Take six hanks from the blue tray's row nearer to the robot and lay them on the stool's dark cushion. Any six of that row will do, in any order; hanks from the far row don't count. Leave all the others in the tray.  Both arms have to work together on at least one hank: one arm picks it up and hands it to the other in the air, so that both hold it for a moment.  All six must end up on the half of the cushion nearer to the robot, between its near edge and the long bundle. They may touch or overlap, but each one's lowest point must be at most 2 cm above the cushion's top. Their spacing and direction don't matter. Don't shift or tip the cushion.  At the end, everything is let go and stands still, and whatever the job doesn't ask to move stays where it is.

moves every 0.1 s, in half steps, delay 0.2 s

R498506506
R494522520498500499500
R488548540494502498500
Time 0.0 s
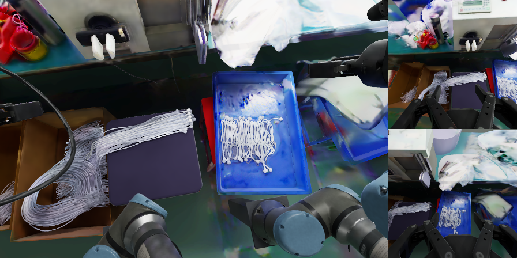C574 R571601317493586551599499516088 L405601290490586550598501518087

R483578558492502497500
R480608573489502498500
R480638580488502497500
R486664582483504496500
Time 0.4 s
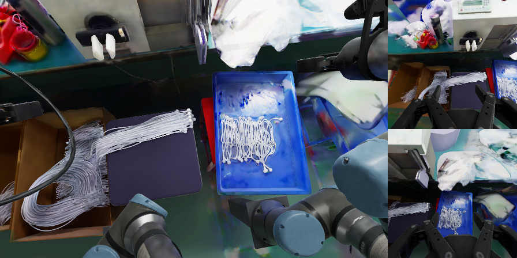C574 R569610325494588548599498515088 L405601290490586550598501518087

R493688575483506496500
R504708563481506497500
R513724545481504497500
R523736523479504498500
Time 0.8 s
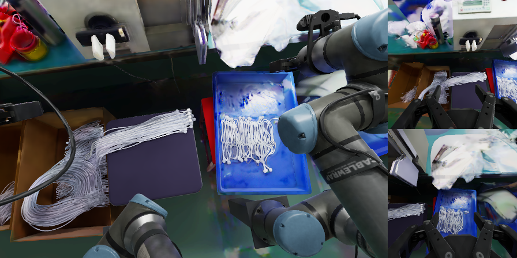C574 R566641339497592539599498512088 L405601290490586550598501518087

R534740496479506498500
R543736469479506498500
R550726444478506497500
R552712422478506500500
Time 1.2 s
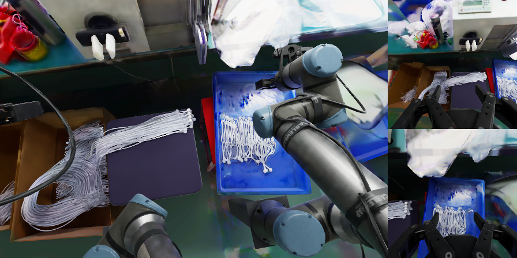C574 R571683342500596528600498509088 L405601290490586550598501518087

R552692405478506500500
R551668392480506501500
R548644385483506500500
R544620385483506500500
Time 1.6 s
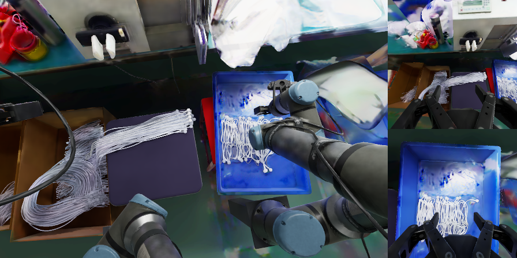C574 R580721328501599514600498506088 L405601290490586550598501518087

R536596389486504500500
R530572402487504501500
R522552416490504501500
R518536437492504502500
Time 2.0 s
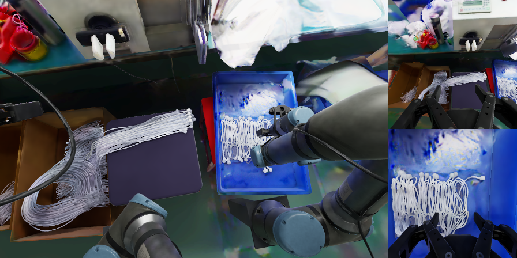C574 R588742308501600504600499503088 L405601290490586550598501518087

R510522461
R504510483
R501502496
hold
